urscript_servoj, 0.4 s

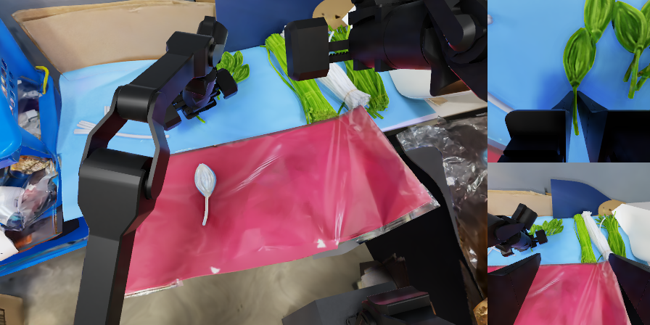R joints 0 69 74 -45 -1 0, 348 -198 305, 76 1 -65, 1 -100 0, 86. L joints -25 148 126 -54 -16 -47, 522 11 16, 34 15 -93, 41 -91 0, 3. Camera 37 5 581, 49 -12 -86, -22 -98 1
servoj([-0.0045, 1.2063, 1.2914, -0.7874, -0.0152, -0.0070]) # right
rq_move(0) # right
servoj([-0.4345, 2.5766, 2.2059, -0.9425, -0.2841, -0.8148]) # left
rq_move(247) # left

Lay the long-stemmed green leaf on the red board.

servoj([-0.4399, 2.5452, 2.2255, -0.9964, -0.2855, -0.8197]) # left
rq_move(255) # left
